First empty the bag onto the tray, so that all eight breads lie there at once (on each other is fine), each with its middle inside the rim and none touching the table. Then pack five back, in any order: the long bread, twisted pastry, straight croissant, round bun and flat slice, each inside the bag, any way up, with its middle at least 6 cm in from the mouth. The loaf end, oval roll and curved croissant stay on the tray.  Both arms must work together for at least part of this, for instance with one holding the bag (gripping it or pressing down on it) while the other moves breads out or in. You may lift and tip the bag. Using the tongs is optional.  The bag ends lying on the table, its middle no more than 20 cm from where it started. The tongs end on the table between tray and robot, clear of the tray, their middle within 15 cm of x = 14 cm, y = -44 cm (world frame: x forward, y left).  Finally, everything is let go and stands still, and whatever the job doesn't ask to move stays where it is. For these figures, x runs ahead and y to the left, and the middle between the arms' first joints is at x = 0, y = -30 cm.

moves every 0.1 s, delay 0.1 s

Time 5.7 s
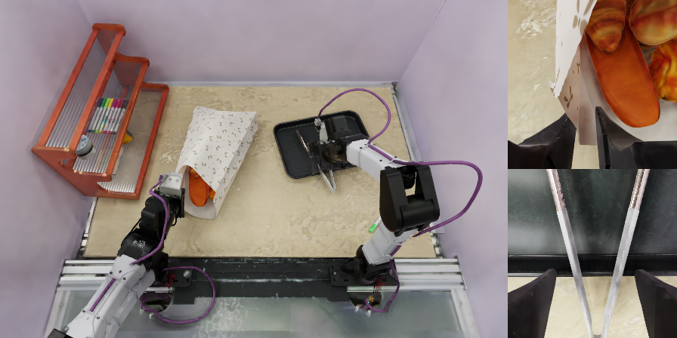C562 R563737378492591540598499521049 L444722349509541591599508487002

R502510495497500500460 L502483510508499496500
R502508494496500500460 L502481510508499496500
R502507493496500499470 L502481510508499496500
R502506493496500499488 L504481510508500496498
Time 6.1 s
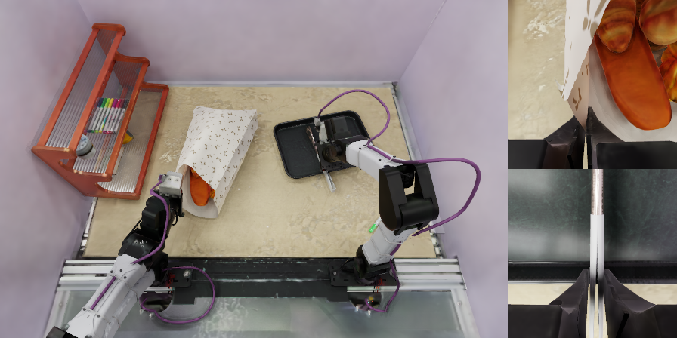C562 R563738378491591541598500521013 L444723349508541591599509487002

R502506493496500499489 L504482509508500496498
R502506493496500499489 L504482509508500496498
R502502493496500499490 L503482508507499496498
R502498493497500499490 L503482508507499497498
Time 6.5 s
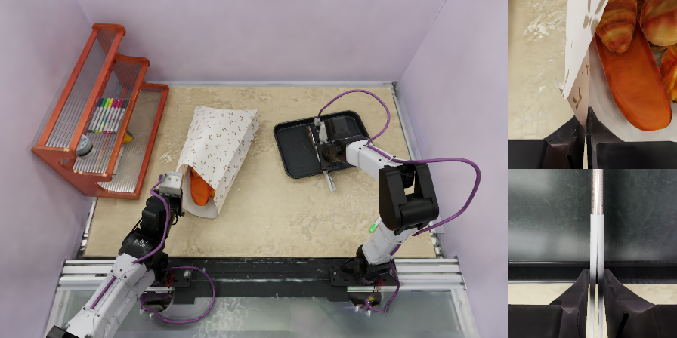C562 R563738378491591541598500521013 L444722350509539591599508487002

R502488493497500499490 L503482506506499497498
R502477494497500499490 L502483504504499498498
R502467495 L501483503502499500498
R501459498 L501482502
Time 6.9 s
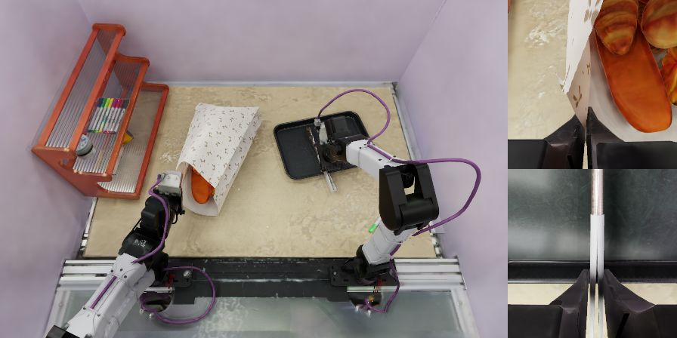C562 R564737376492593536598500521013 L444720351509537592599507488002

R500456502 L501481501
R499459506505500501490 L500482501
R498458510508500501490 L498485500500498501498
R498457514509500502490 L498487499
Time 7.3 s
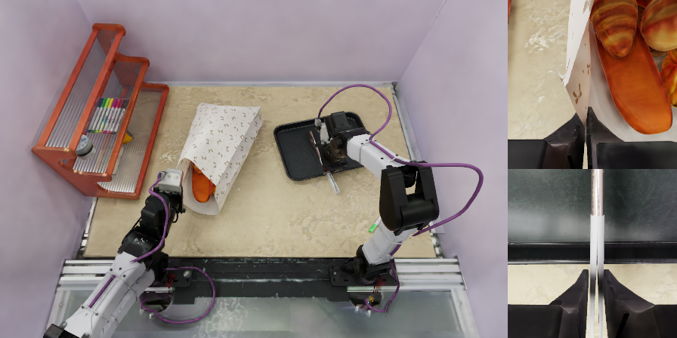C562 R564734372494596529598500521013 L445718351510536593599507487002

R497455517511500502490 L498488499499498501498
R496455518512500502490 L498488498
R496457517512500502490 L498490498499498501498
R497458516511500502490 L498492497498498502498
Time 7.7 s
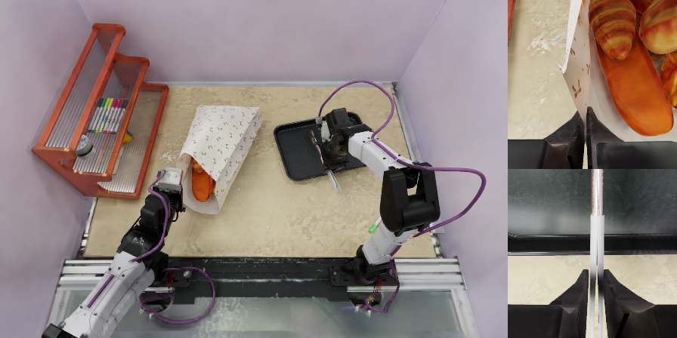C562 R565730372494596528598500521013 L445716352509535593599507488002

R496457517511500502490 L497493497497498502498
R496459517512500503490 L497495497497498502498
R496463516512500503490 L496496496497498502498
R497466515512500502490 L496498496497498502498
